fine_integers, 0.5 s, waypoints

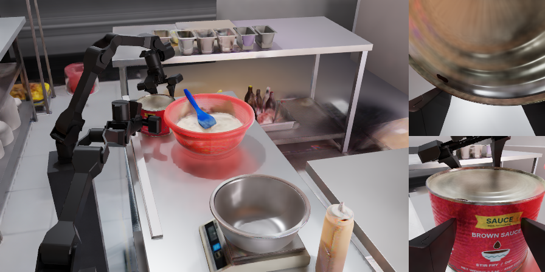R 293 378 90, 58 80 -15, 81 -58 1, 60. L 390 514 88, 21 -23 -95, -80 52 -30, 60. Camera 142 -1009 802, 23 84 -50, 96 -26 0
29309,37849,8982,-17937,-9235,-15465,5953,38972,51438,8772,-14358,26710,-4613,5977

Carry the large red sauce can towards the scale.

29283,38017,8981,-17939,-9240,-15467,5926,38683,50870,8728,-14422,26933,-4847,5966
